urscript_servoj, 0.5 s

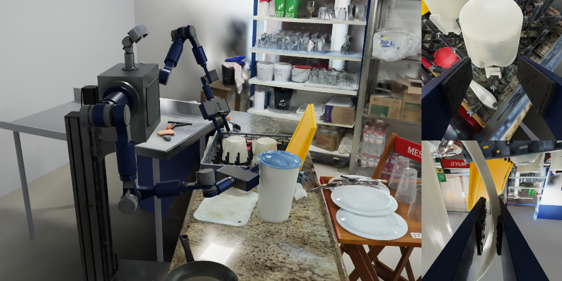R joints -87 88 88 -97 -95 -57 -77, 525 -64 180, 53 85 0, -85 53 2, 9. L joints -73 37 142 -110 146 41 146, 351 494 148, 42 -49 -77, -77 -64 -1, 50. Camera 521 -1774 918, -10 93 -34, 99 11 0
servoj([-1.5215, 1.5438, 1.5434, -1.6954, -1.6600, -0.9911, -1.3430]) # right
rq_move(230) # right
servoj([-1.2800, 0.6517, 2.4719, -1.9160, 2.5424, 0.7071, 2.5497]) # left
rq_move(106) # left

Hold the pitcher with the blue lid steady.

servoj([-1.4922, 1.4599, 1.5531, -1.6595, -1.5516, -1.0717, -1.3729]) # right
rq_move(255) # right
